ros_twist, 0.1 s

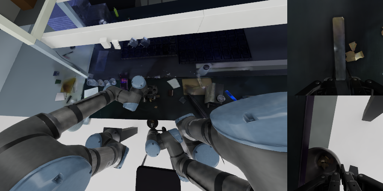R 95 -33 -36, 25 5 -97, -95 -20 -25, 5. L 354 30 14, 0 0 -100, -100 1 0, 23. Camera 153 -86 782, 26 17 -95, 5 -98 -17

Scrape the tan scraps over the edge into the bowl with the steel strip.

right_twist: {linear: {x: 0.000, y: 0.000, z: 0.000}, angular: {x: 0.00, y: 0.00, z: 0.00}}
right_gripper: {position: 0.000}
left_twist: {linear: {x: -0.082, y: -0.003, z: 0.002}, angular: {x: 0.00, y: 0.00, z: 0.00}}
left_gripper: {position: 0.022}
